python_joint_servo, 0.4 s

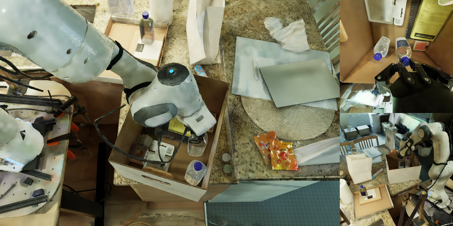R joints -5 24 2 -126 -17 167 28, 629 -20 211, 29 -7 -96, 24 97 0, 30. Camera 499 -314 976, 3 45 -89, 100 -7 1
arm.servo_j([-0.079, 0.427, 0.035, -2.191, -0.297, 2.921, 0.488])
arm.gripper.move(0.030)

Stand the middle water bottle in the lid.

arm.servo_j([-0.108, 0.072, 0.137, -2.231, -0.164, 2.601, 0.409])
arm.gripper.move(0.000)
